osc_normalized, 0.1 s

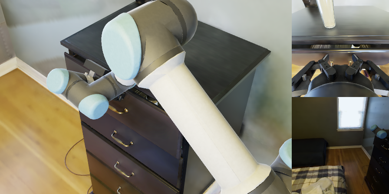R 689 -90 -54, 1 -77 -64, -100 -2 0, 85. Camera -62 564 818, 50 -55 -67, -74 -67 0

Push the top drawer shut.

[0.002, -0.012, 0.000, 0.000, 0.000, 0.000, -1.00]
